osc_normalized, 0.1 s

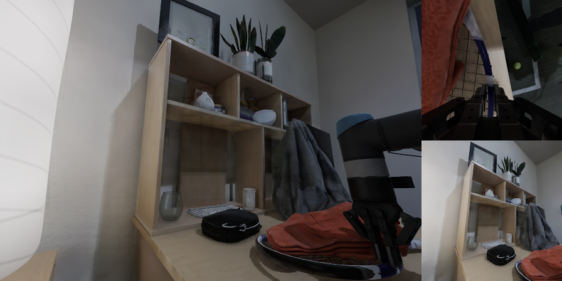R 515 -24 71, -12 7 -99, -85 51 14, 11. Camera 581 506 239, 60 -79 15, -80 -60 3

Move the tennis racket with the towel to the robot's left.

[0.010, 0.035, 0.001, -0.003, -0.002, 0.013, 1.00]
